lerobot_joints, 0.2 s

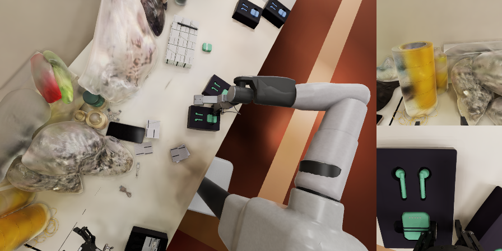R joints -78 69 50 -117 66 66 5, 195 -445 47, 0 -1 -100, 23 -97 0, 30. L joints 0 12 4 -101 -10 25 -3, 569 223 155, 95 -13 -29, -14 -99 -4, 70. Camera 409 -186 782, -15 -18 -97, -93 -31 20
{"right_j1.pos": -78.0, "right_j2.pos": 68.8, "right_j3.pos": 50.2, "right_j4.pos": -116.8, "right_j5.pos": 65.7, "right_j6.pos": 66.3, "right_j7.pos": 5.3, "right_grip.pos": 43, "left_j1.pos": -0.1, "left_j2.pos": 12.4, "left_j3.pos": 4.4, "left_j4.pos": -100.7, "left_j5.pos": -9.7, "left_j6.pos": 25.2, "left_j7.pos": -3.2, "left_grip.pos": 100}

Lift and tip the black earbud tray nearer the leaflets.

{"right_j1.pos": -76.6, "right_j2.pos": 68.3, "right_j3.pos": 49.4, "right_j4.pos": -116.8, "right_j5.pos": 65.1, "right_j6.pos": 66.6, "right_j7.pos": 5.7, "right_grip.pos": 42, "left_j1.pos": -0.1, "left_j2.pos": 12.4, "left_j3.pos": 4.4, "left_j4.pos": -100.7, "left_j5.pos": -9.7, "left_j6.pos": 25.2, "left_j7.pos": -3.2, "left_grip.pos": 100}
